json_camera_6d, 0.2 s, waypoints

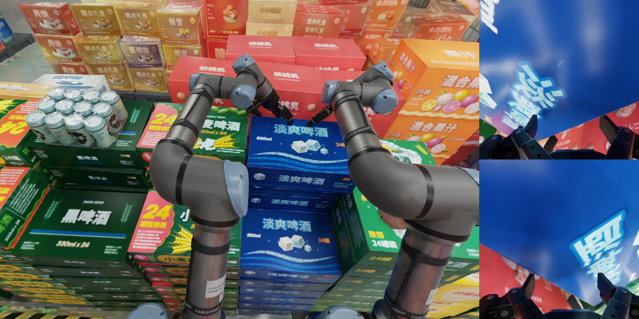R 295 -153 1006, -63 47 62, -49 37 -79, 88. L 195 -163 1012, 60 55 59, -41 -43 81, 87. Camera 1857, 2 -67 -74
{"right": {"position": [0.295, -0.153, 1.006], "rotation": [0.599, 0.801, 0.000, -0.493, 0.369, -0.788], "gripper": 0.088}, "left": {"position": [0.195, -0.163, 1.012], "rotation": [-0.691, 0.722, 0.033, -0.406, -0.426, 0.809], "gripper": 0.087}}

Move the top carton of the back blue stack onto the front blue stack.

{"right": {"position": [0.295, -0.150, 0.995], "rotation": [0.600, 0.800, 0.002, -0.493, 0.372, -0.787], "gripper": 0.088}, "left": {"position": [0.194, -0.159, 1.001], "rotation": [-0.692, 0.721, 0.034, -0.406, -0.427, 0.808], "gripper": 0.087}}
